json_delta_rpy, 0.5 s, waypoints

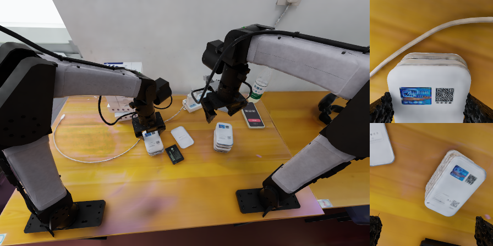R 241 -167 164, -2 -1 -100, 30 -95 1, 85. L 257 80 39, -1 0 -100, 31 -95 0, 63. Camera -90 2 553, 62 -10 -78, -8 -99 6

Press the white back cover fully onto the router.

{"right": {"position": {"x": 0.7, "y": -0.4, "z": 0.1}, "rotation": {"roll": -0.1, "pitch": -0.1, "yaw": 0.1}}, "left": {"position": {"x": 0.0, "y": -1.1, "z": 2.1}, "rotation": {"roll": 0.0, "pitch": 0.0, "yaw": -0.1}, "grip": 0.78}}
